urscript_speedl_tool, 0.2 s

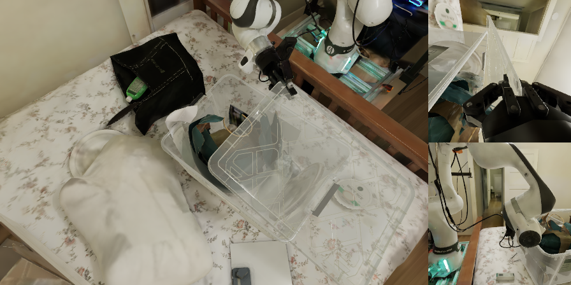R 243 766 556, 43 2 -90, 15 -99 4, 17. Camera 1123, 0 89 45, 100 0 0

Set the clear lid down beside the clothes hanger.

speedl(in_tool([-0.014, -0.034, 0.011, -0.03, -0.04, -0.03]), a=5)
rq_move(255)
